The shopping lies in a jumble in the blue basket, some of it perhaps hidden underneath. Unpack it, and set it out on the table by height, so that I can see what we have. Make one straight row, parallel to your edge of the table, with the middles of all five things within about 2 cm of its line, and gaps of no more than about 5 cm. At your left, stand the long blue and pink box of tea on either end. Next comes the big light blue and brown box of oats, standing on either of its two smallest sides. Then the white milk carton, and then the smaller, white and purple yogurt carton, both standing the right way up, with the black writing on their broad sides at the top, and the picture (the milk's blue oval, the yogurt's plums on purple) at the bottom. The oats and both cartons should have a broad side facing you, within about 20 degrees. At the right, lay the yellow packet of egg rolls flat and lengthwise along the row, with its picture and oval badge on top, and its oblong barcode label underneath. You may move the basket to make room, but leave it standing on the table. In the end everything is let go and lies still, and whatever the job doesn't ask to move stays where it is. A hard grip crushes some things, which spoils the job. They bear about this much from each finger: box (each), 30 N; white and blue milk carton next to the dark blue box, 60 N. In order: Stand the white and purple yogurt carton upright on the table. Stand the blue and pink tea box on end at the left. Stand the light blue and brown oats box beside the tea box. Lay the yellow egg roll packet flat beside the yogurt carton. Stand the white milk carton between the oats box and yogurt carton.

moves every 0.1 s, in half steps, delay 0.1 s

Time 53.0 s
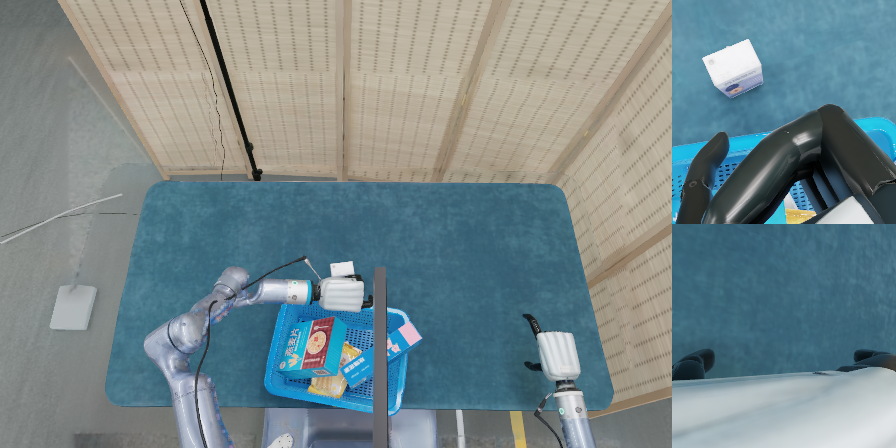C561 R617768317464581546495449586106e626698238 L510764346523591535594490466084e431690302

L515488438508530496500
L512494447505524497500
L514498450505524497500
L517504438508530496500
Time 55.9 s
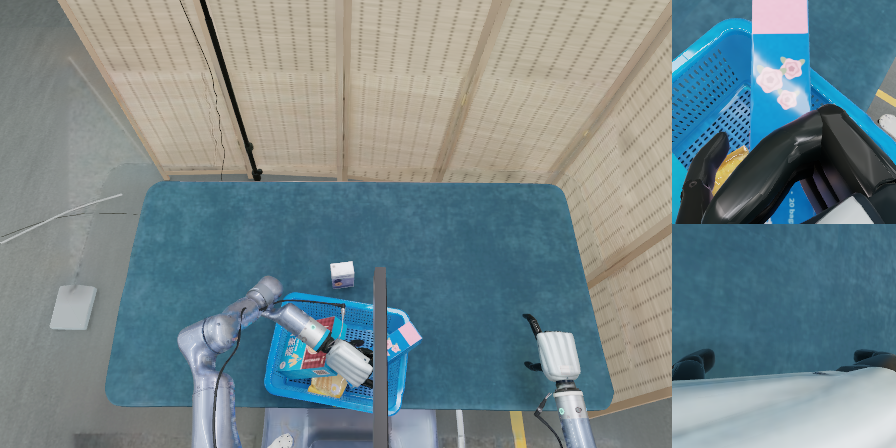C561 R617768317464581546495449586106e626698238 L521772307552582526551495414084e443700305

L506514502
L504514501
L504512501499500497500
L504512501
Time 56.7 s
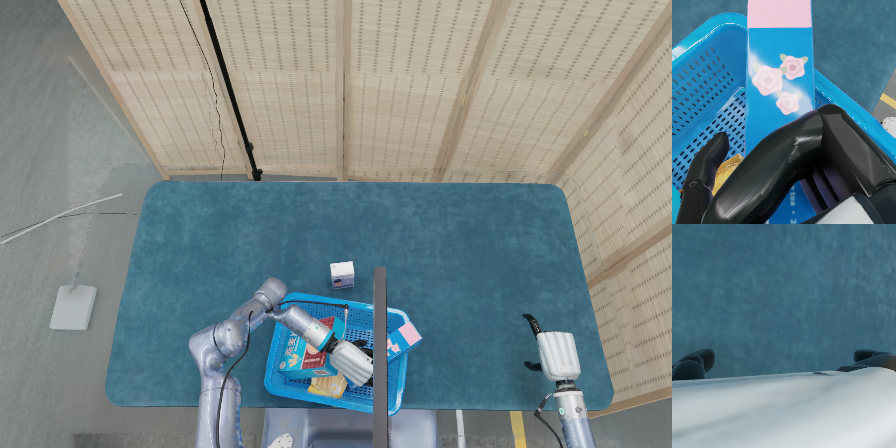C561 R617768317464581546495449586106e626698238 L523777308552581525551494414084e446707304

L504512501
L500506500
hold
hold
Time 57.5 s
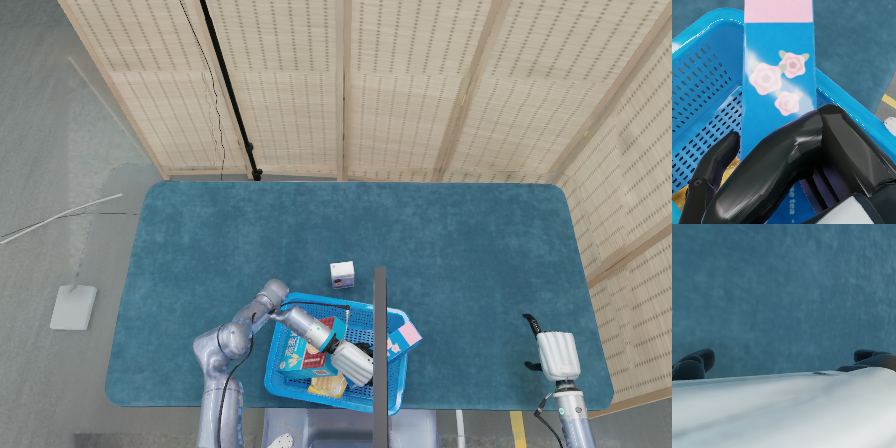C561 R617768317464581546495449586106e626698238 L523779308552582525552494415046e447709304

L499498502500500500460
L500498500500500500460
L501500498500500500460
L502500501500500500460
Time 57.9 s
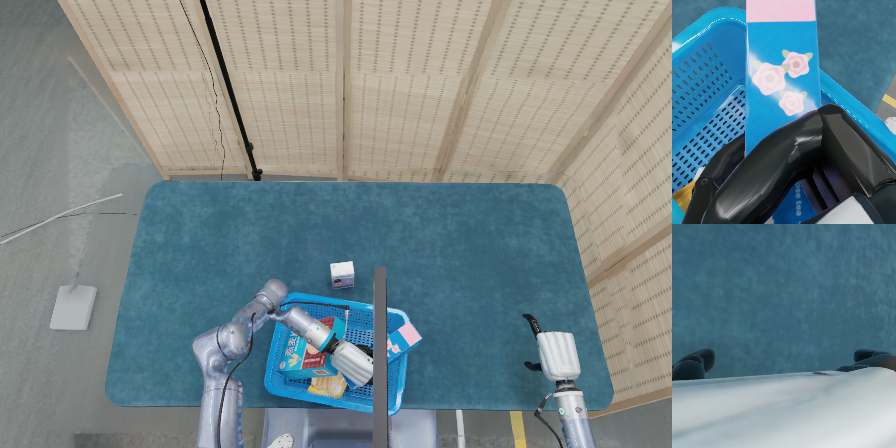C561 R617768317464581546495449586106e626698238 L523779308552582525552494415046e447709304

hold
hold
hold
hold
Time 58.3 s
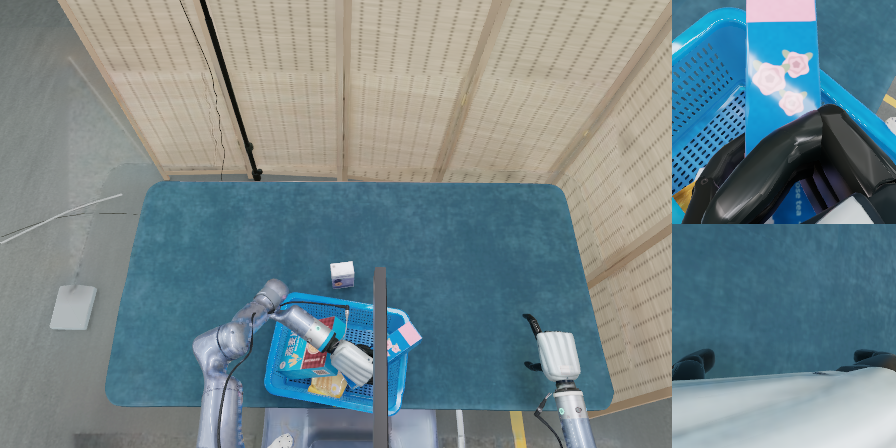C561 R617768317464581546495449586106e626698238 L523779308552582525552494415046e447708304

L502480501501498498490
L506458502499496496490
L515440511499494491490
L522434517496492486490
L515458511497494491490
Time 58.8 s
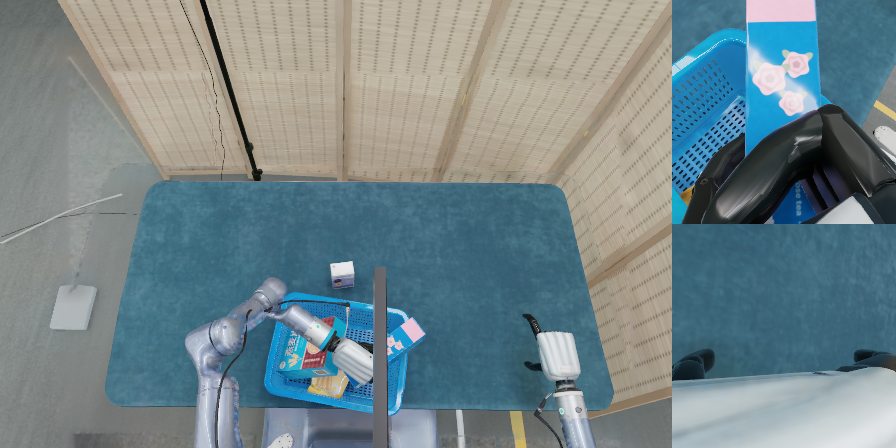C561 R617768317464581546495449586106e626698238 L526769309556579526554489417046e445703305

L505484506
hold
hold
hold
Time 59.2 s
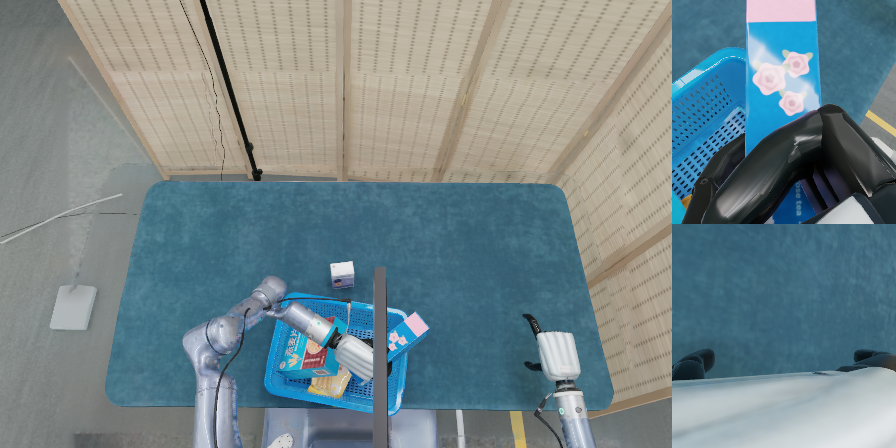C561 R617768317464581546495449586106e626698238 L527767309557578526555488417046e444702305

L510482509498494493490
L522462515497490484490
L536438526491486474490
L540424532488482471490
L539416537487480469490
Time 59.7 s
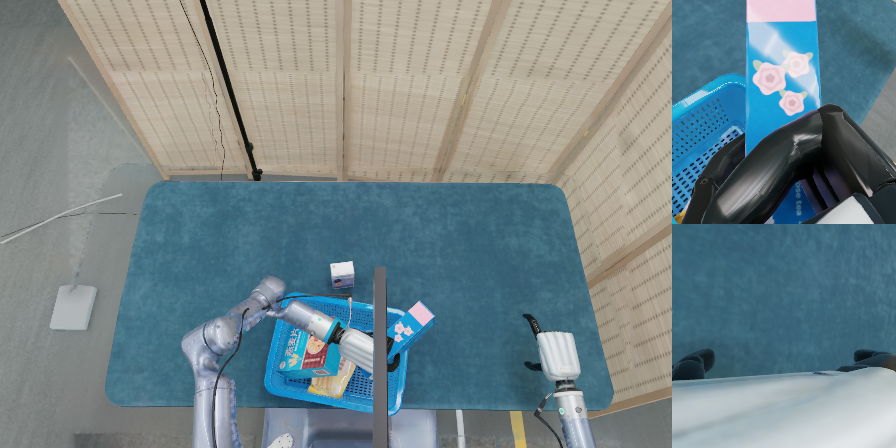C561 R617768317464581546495449586106e626698238 L533757314565571527559475423046e442704304

L534414540487480469490
L527414546487480467490
L521414546486480466490
L512414550485478468490
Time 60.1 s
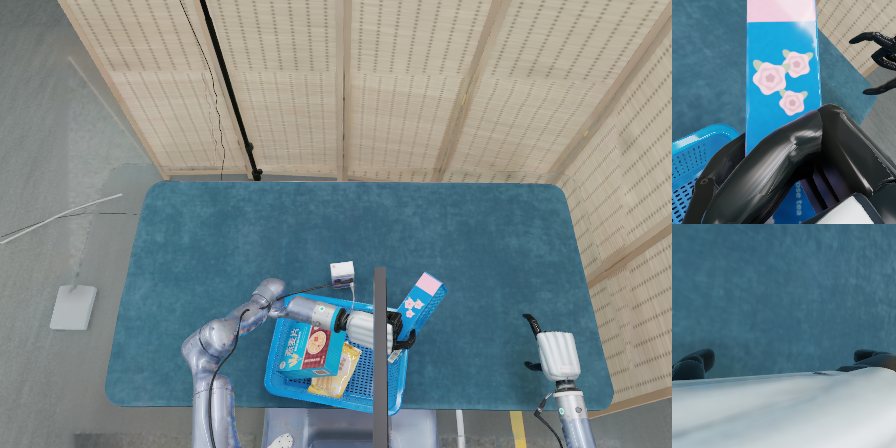C561 R617768317464581546495449586106e626698238 L538741322574559531562458433046e441706304

L507414552487478469490
L497418556487478469490
L492420558487478467490
L484424558485480468490
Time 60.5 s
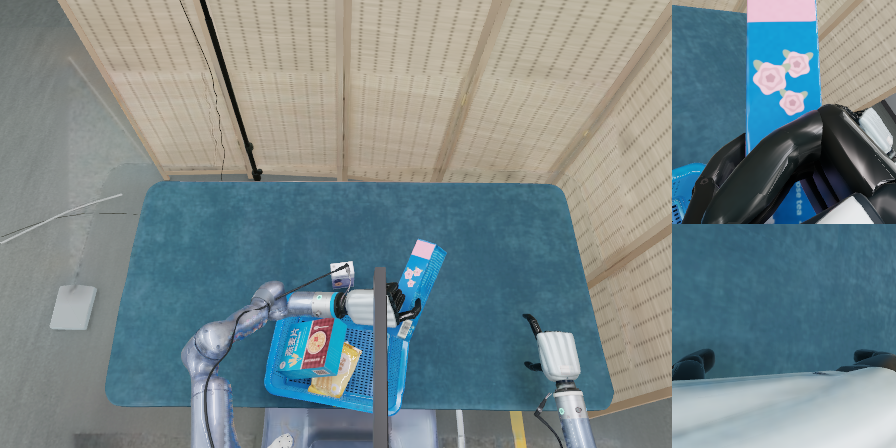C561 R617768317464581546495449586106e626698238 L539725333581545538559439448046e439708303

L478424558485480468490
L467428563487478469490
L466432563487478469490
L457438562485478468490
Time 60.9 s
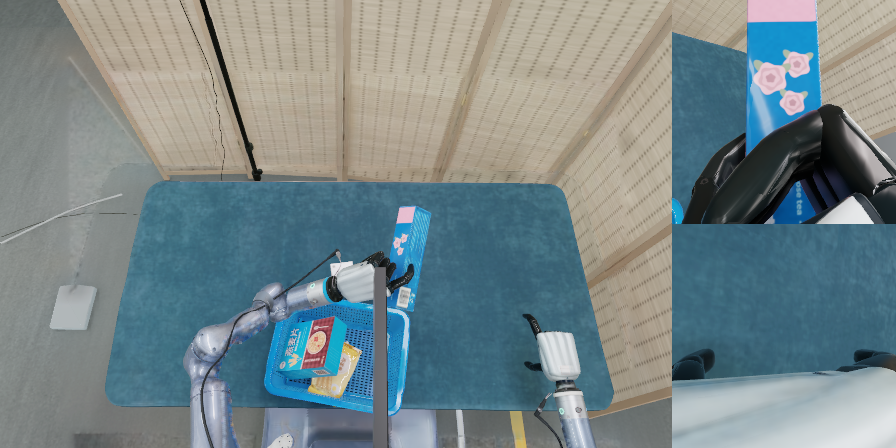C561 R617768317464581546495449586106e626698238 L533708347583529548549421464046e438712301

L454442561485478468490
L451454556486480472490
L453460550487484475490
L460470540490486480490
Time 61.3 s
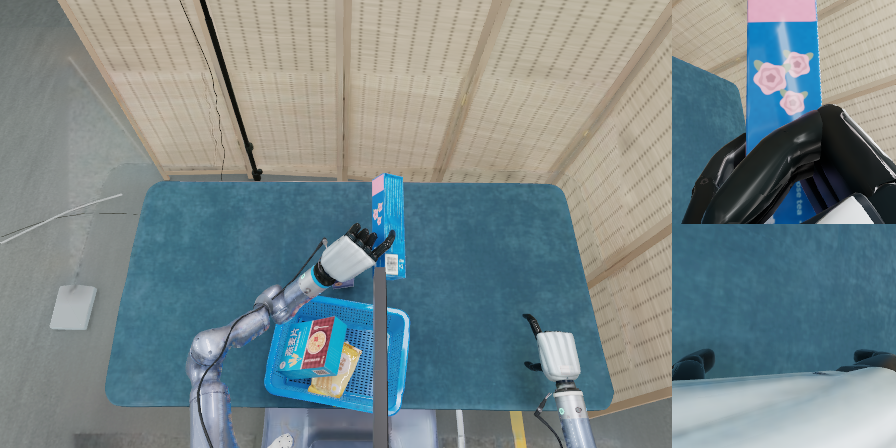C561 R617768317464581546495449586106e626698238 L524699357580519556537410477046e437715300

L458474539491486481490
L453476542490484478490
L454478540490484478490
L451480537490486480490
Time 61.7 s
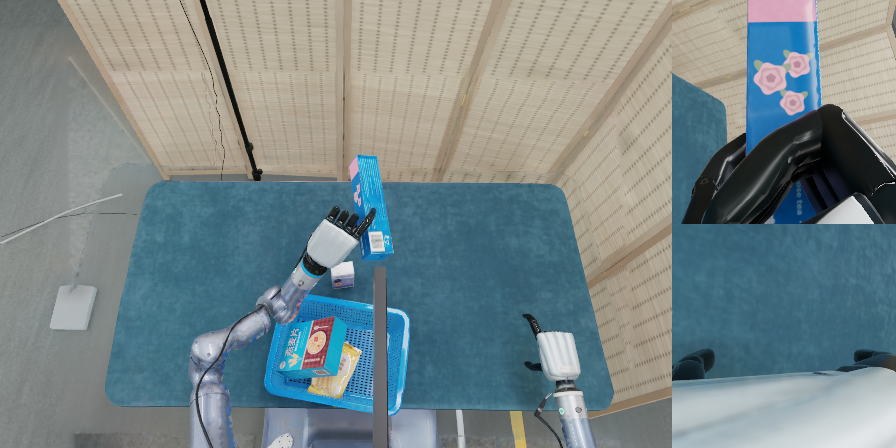C561 R617768317464581546495449586106e626698238 L516693365576512564526404486046e436717299

L446482538488486479490
L447484536490486480490
L447490534490486480490
L443492534490484478490
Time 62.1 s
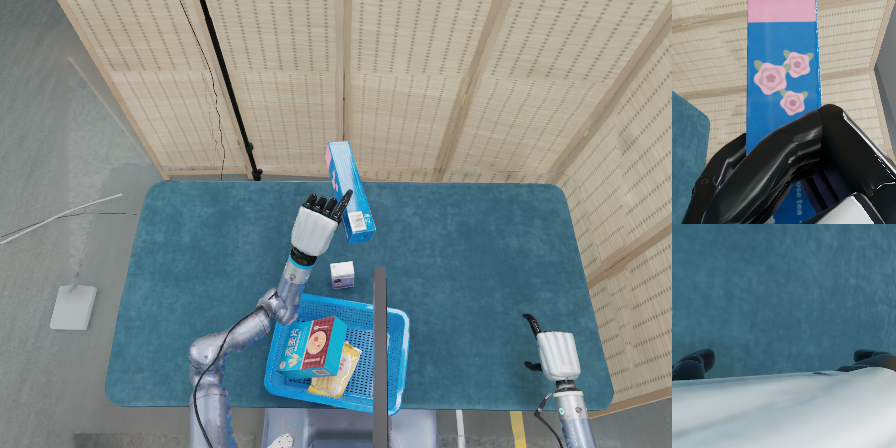C561 R617768317464581546495449586106e626698238 L505690372571506570513401495046e436719298

L443494534490486480490
L444498533490486480490
L437500533488484479490
L443502528490486480490
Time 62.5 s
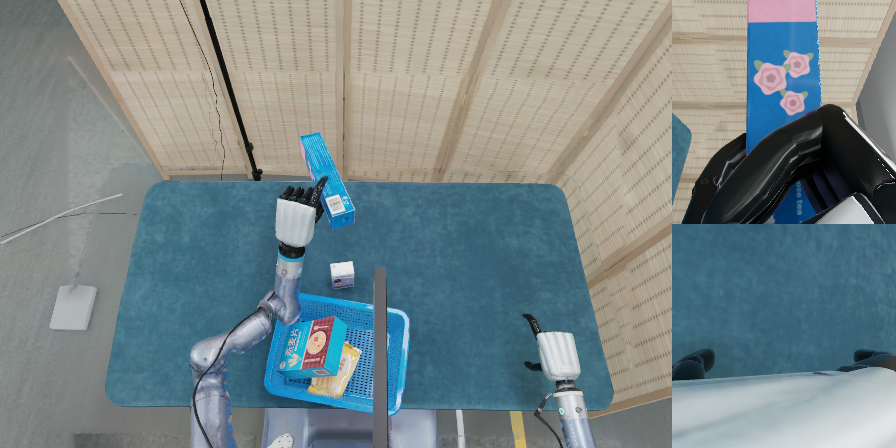C561 R617768317464581546495449586106e626698238 L493688379563502577499400503046e436721297

L441506528490486480490
L437510526488484479490
L438510524490486480490
L441514521490488480490
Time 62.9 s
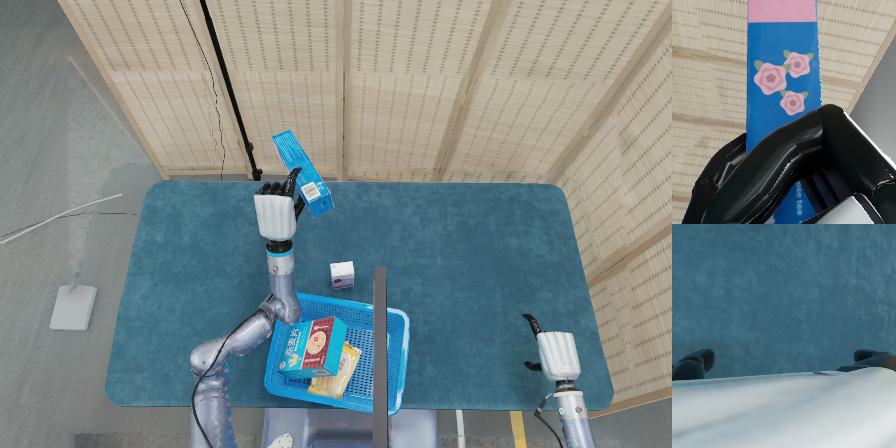C561 R617768317464581546495449586106e626698238 L480690386554500584483402511046e436723296

L436520522488486479490
L439520521489486482490
L442522517489486482490
L438526516488484479490
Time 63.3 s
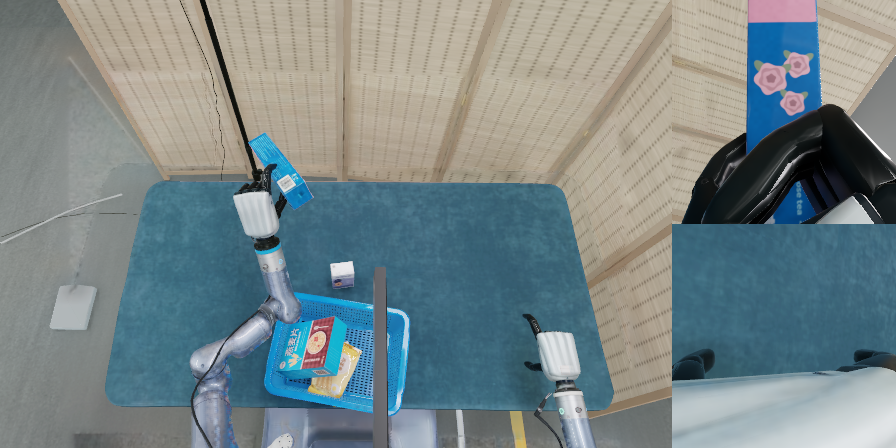C561 R617768317464581546495449586106e626698238 L468694390545500589469406516046e436725295

L439526512488486479490
L443528509490486480490
L440534510488486479490
L444534510487486481490
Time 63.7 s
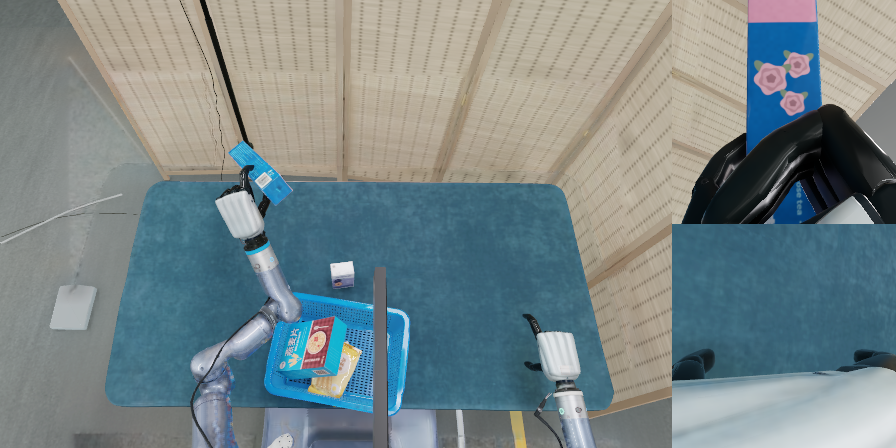C561 R617768317464581546495449586106e626698238 L457698392537502593456412519046e436727294

L446536506487486481490
L446540504488486479490
L447542502490488480490
L450544499489488482490
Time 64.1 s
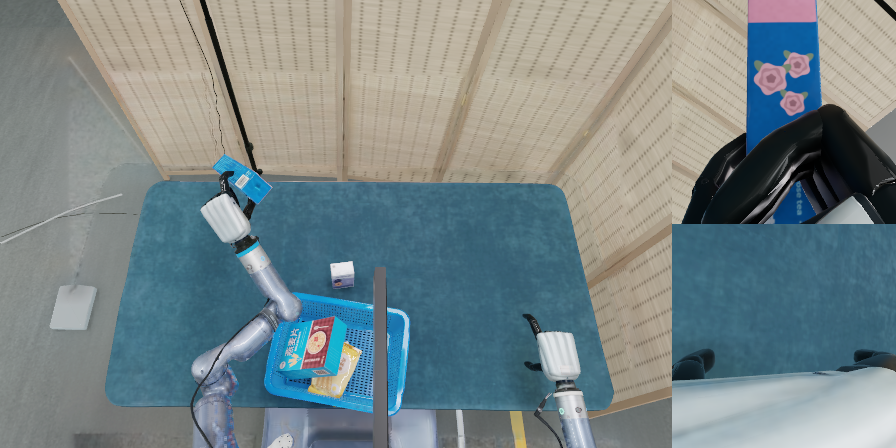C561 R617768317464581546495449586106e626698238 L445706394528506596442421522046e436729293

L448548498488486479490e498500499
L453546498488486479490e499496502
L458544495487488481490
L457548491487486481490
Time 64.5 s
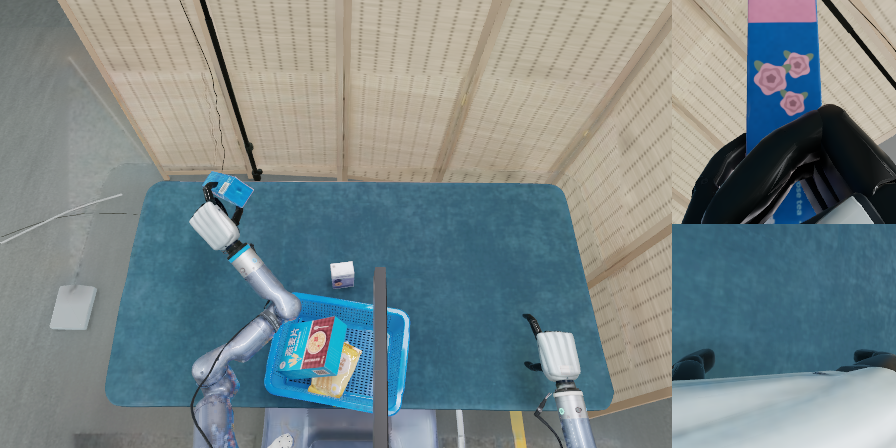C561 R617768317464581546495449586106e626698238 L434717393519512597429434522046e437729292

L457548491489486482490
L462554488487488481490
L461556485486488479490
L465554485488488479490
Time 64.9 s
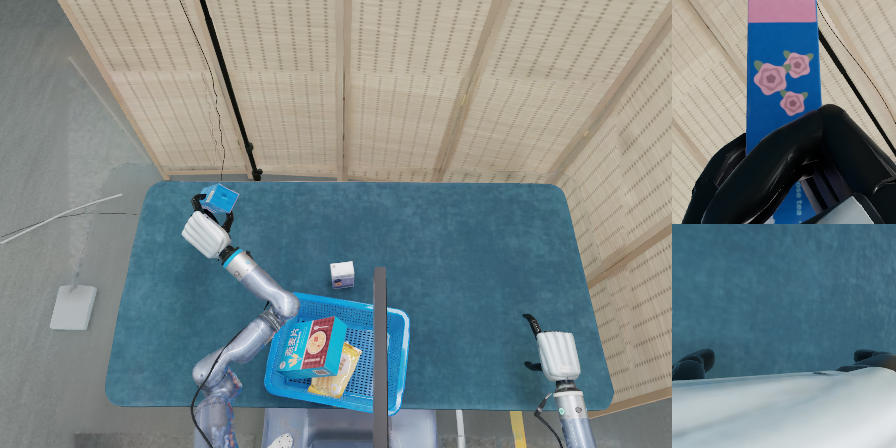C561 R617768317464581546495449586106e626698238 L426726391513518598420444521046e437731291

L469554484487488481490e497496503
L471560480485488481490e497494503
L472552481489488482490
L477552480489488482490
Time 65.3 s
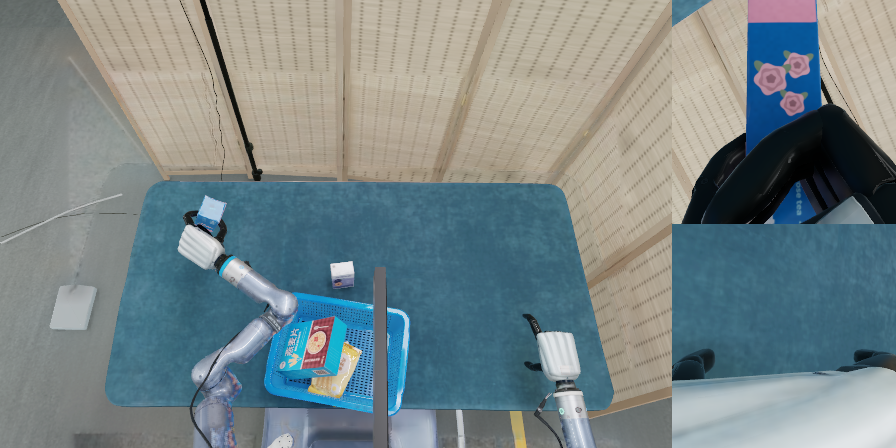C561 R617768317464581546495449586106e626698238 L419738387507526596410460517046e437731291

L478562476486488479490
L481560475485488481490
L483558474488488479490
L488560471486488479490e496496501
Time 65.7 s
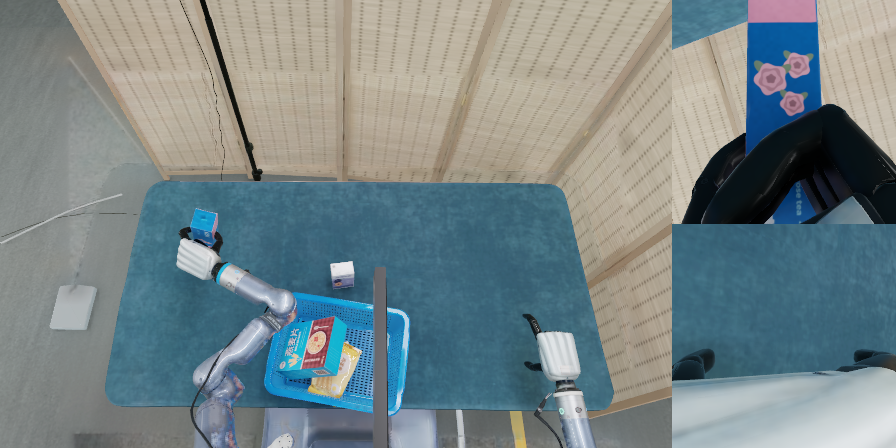C561 R617768317464581546495449586106e626698238 L415750382503535594404474512046e437732290

L490558472487490481490e493494502
L494552473489490482490
L496554472487490481490
L498552472487492481490
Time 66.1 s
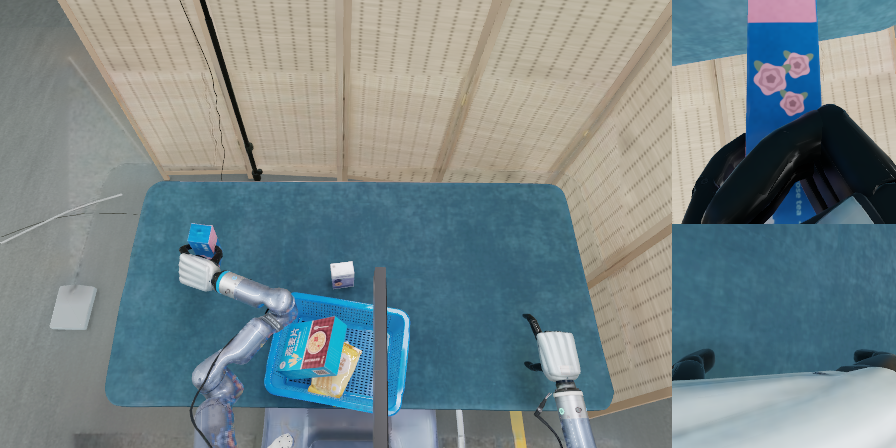C561 R617768317464581546495449586106e626698238 L413760377501542591401487507046e437732290

L500536481493494487490
L500528487496496492490
L501528490495498494490e495494503
L501528490495498494490e494492505
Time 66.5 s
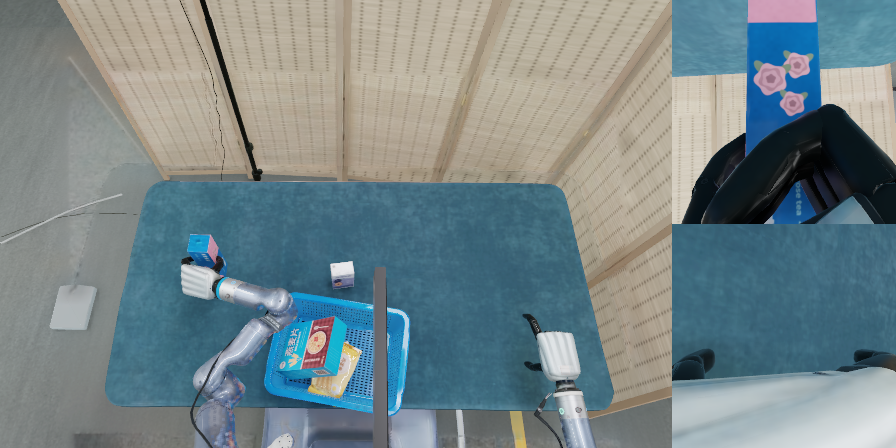C561 R617768317464581546495449586106e626698238 L413769373502547588400497504046e437733289

L499520491495498496490
L499514496
L499512496499498497490
L501514496
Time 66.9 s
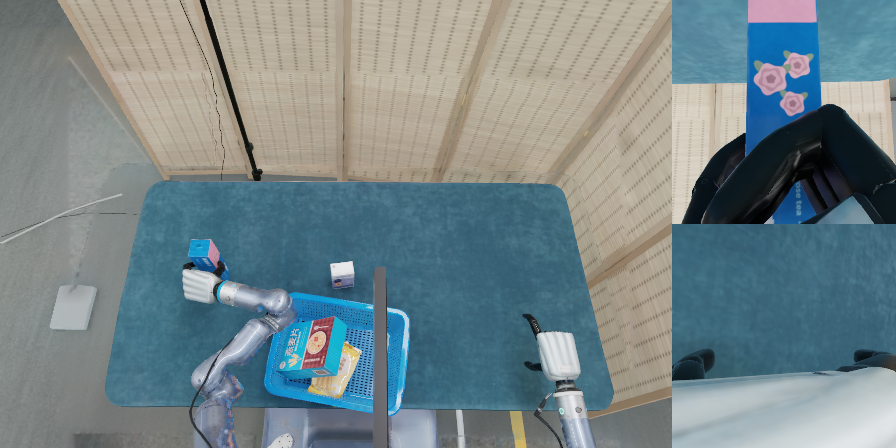C561 R617768317464581546495449586106e626698238 L413772372501549587400499502046e436733289

L501514496499498497490
L501514496497498495490e496490507
L503508499e491488508
hold
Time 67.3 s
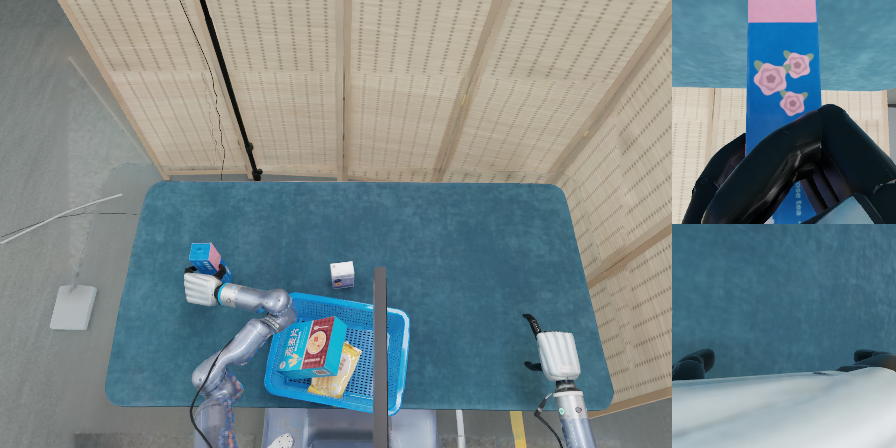C561 R617768317464581546495449586106e626698238 L413776370501551586400502500046e436732290

hold
hold
hold
L501504503492502504490
L503510505486504506490
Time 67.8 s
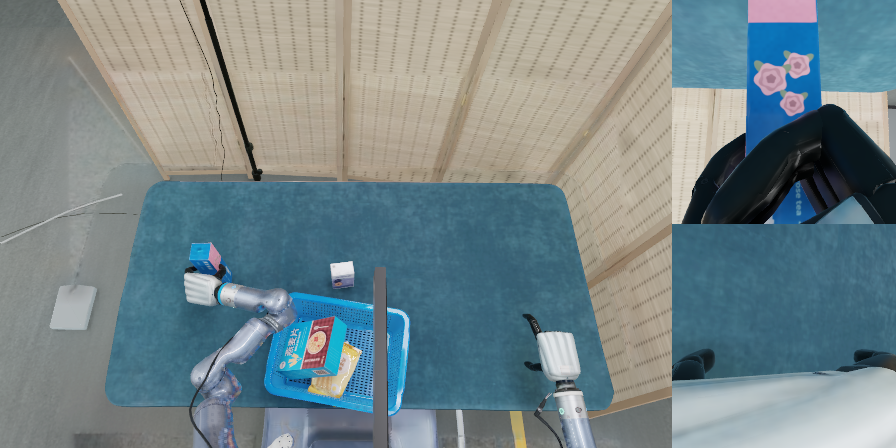C561 R617768317464581546495449586106e626698238 L413776370501553585400501501046e436731291

L505508506487504502490
L503510505
L499512502
L502516501
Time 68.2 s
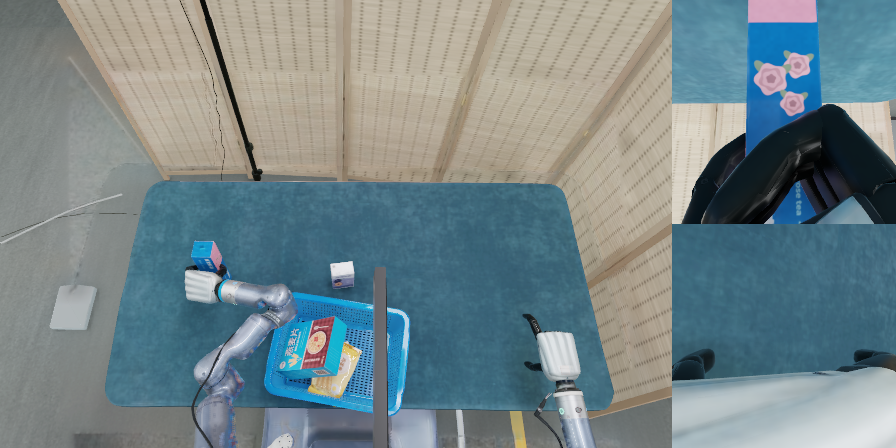C561 R617768317464581546495449586106e626698238 L413777371501557582400500502046e438730292

L504512499
L504512499
L504514501e503494505
L504516501e502492507
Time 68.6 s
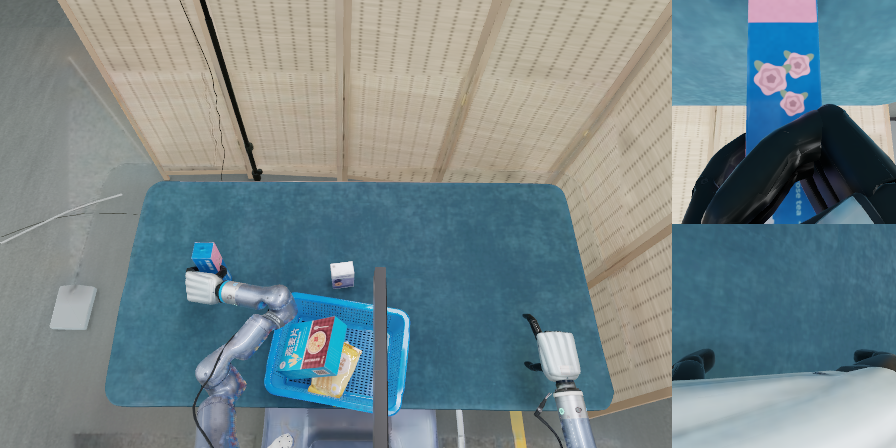C561 R617768317464581546495449586106e626698238 L413779371501557582400500502046e439730292

L500500500500500500490
L500500500
hold
hold
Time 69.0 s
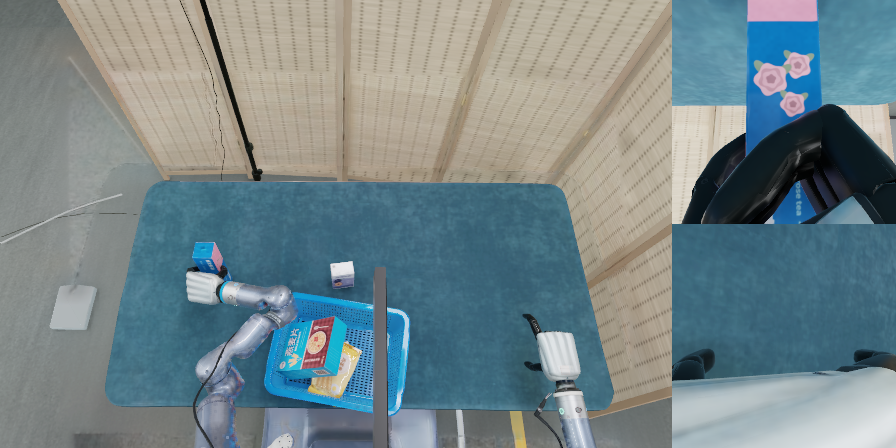C561 R617768317464581546495449586106e626698238 L413780372501557582400499502046e439729293

hold
hold
L502502501500502500536
L502502501500500500536
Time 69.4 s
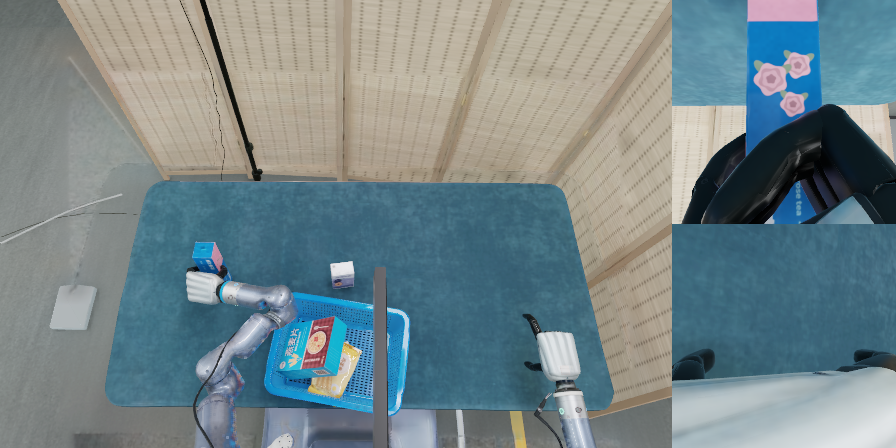C561 R617768317464581546495449586106e626698238 L413780372501557582400499502046e439729293

L500502500500500500529
L501500498500500500507
hold
hold
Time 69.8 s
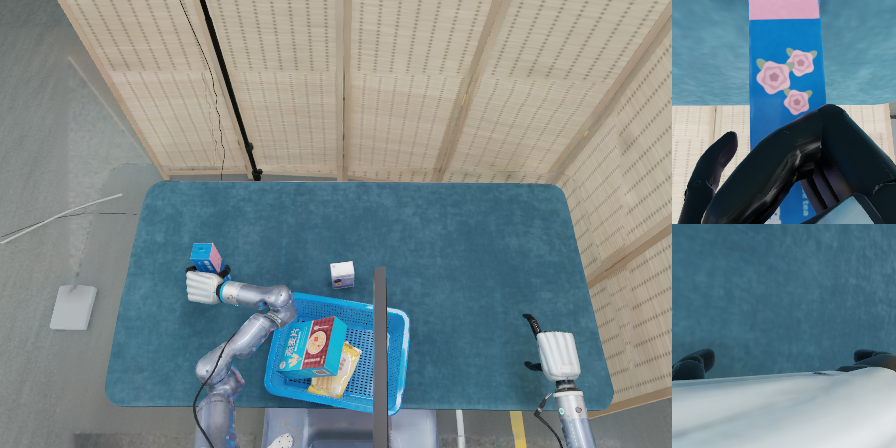C561 R617768317464581546495449586106e626698238 L413780372501557582400499502071e439729293

hold
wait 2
L500478487
L498454472
L502436461492502498500
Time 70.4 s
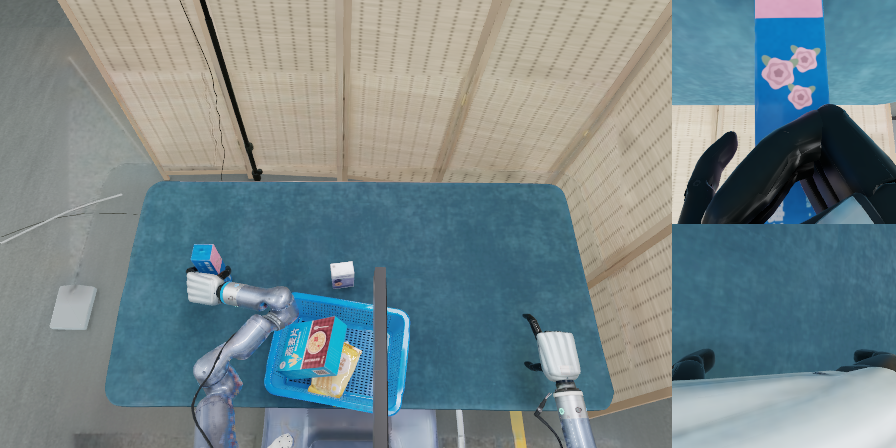C561 R617768317464581546495449586106e626698238 L414777370502557582400500503072e437729292

L508434454486506498500
L525458466478510495500
L535484475468514494500
L548494482467518492500
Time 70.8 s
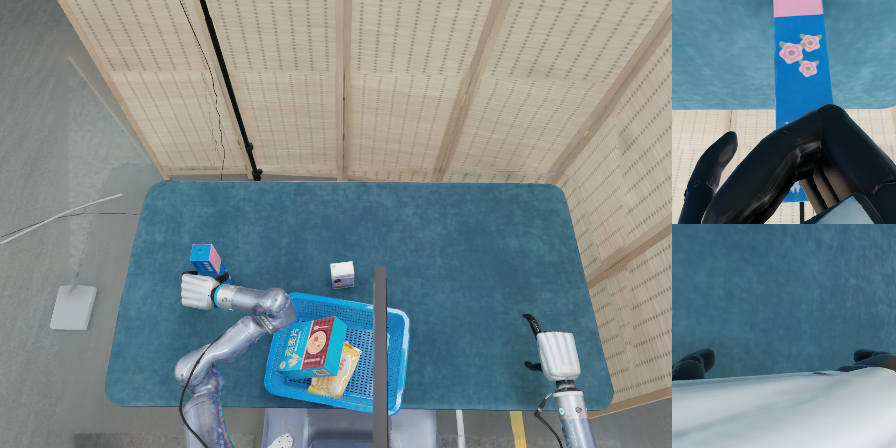C561 R617768317464581546495449586106e626698238 L418768361510571570401503510072e430724293

L549492484469518492500
L550492480469518492500
L550490480471520493500
L551488478471520493500
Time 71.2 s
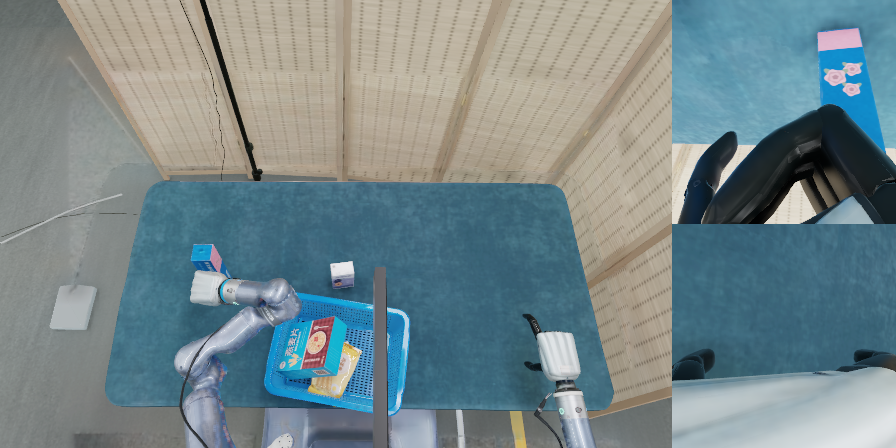C561 R617768317464581546495449586106e626698238 L428767357522584550403512522072e431719297

L551488478471522493500
L551486478471524491500
L550486476473524492500e505456518
L550484476473524492500e507452519
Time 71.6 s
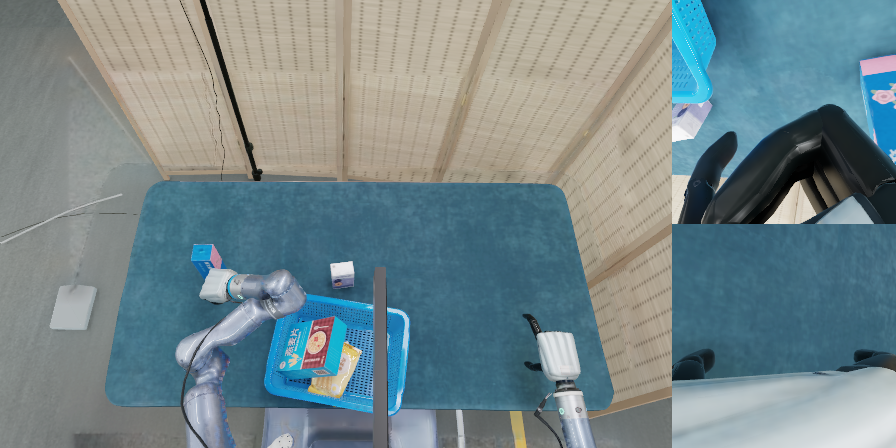C561 R617768317464581546495449586106e626698238 L437766353531590529408521533072e433714299

L550482474473526493500
L550482474475526494500
L550482474475526492500
L548482473475528492500e509458511
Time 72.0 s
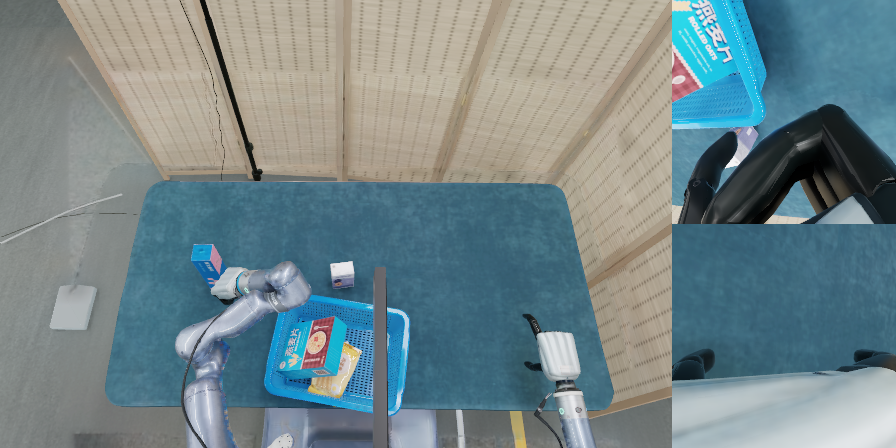C561 R617768317464581546495449586106e626698238 L447763347539592504417533544072e435706302

L546480473475528492500e507454511
L544480472477530493500
L546480473478530491500
L544482474480530491500
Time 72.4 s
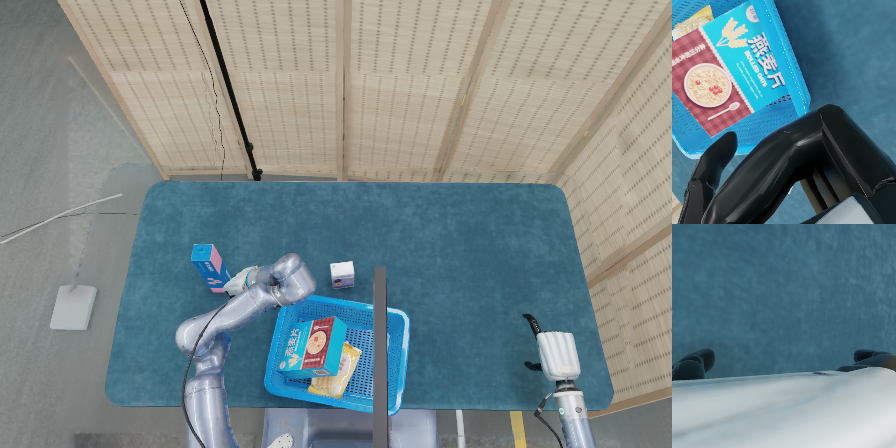C561 R617768317464581546495449586106e626698238 L457759340541588476431548554072e437699304

L544482474480530491500e509462505
L542482473480532491500e507458504
L539480475482532490500
L539484477482532490500
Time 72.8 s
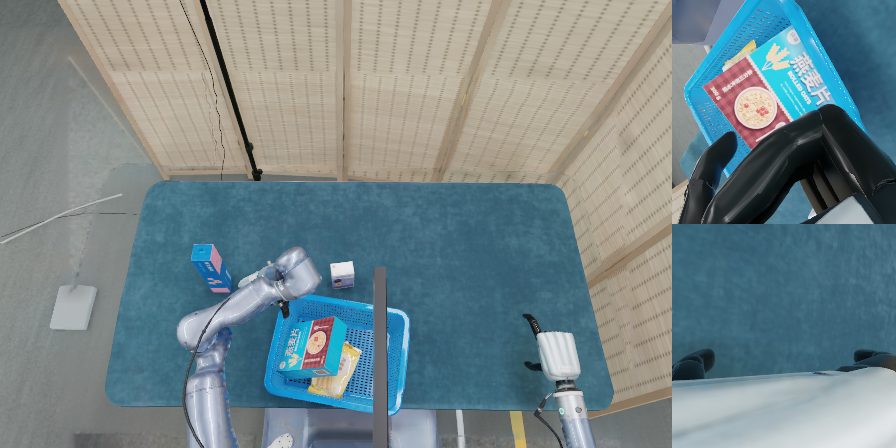C561 R617768317464581546495449586106e626698238 L465756334538580454447560561072e440693305

L537484476482532490500
L539484477484532491500
L537486476486532491500e510474501
L534488477486534491500e508474501
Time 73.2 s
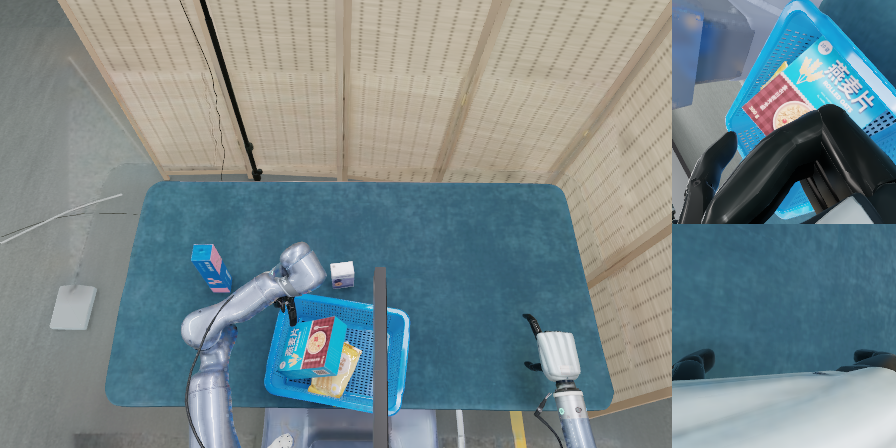C561 R617768317464581546495449586106e626698238 L471753330531572438464569563072e442691305

L530488478486534491500
L529490480487534489500
L531492481487534489500
L531494481488534490500
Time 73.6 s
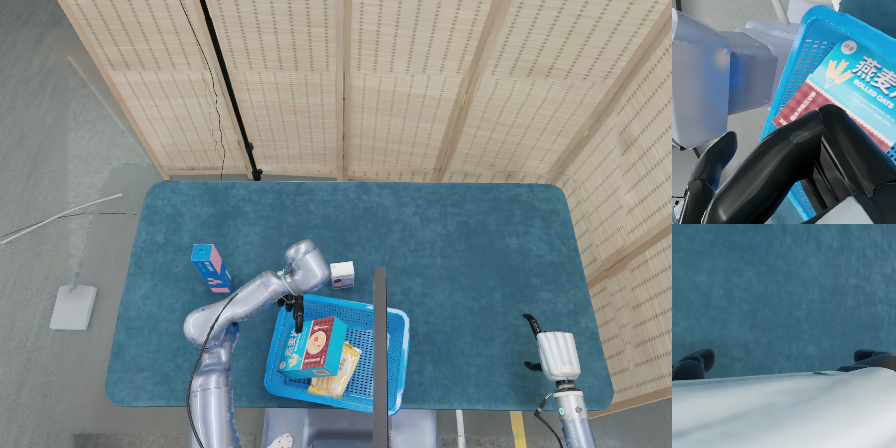C561 R617768317464581546495449586106e626698238 L477751325515563424486578561072e444689305

L531496481488536490500
L529498482489536488500
L529500482489536488500
L526500483491534489500
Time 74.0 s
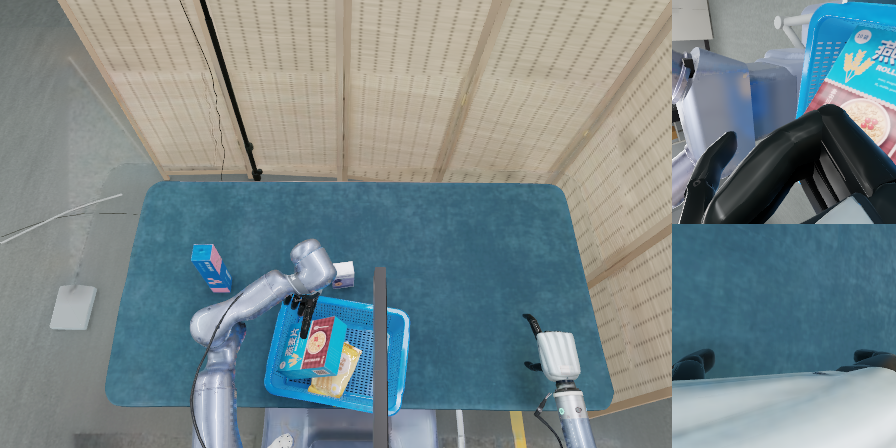C561 R617768317464581546495449586106e626698238 L482751321500557418505582557072e447689306

L528502484491534489500
L526504485493536489500
L527506488493536487500
L526506489493536487500
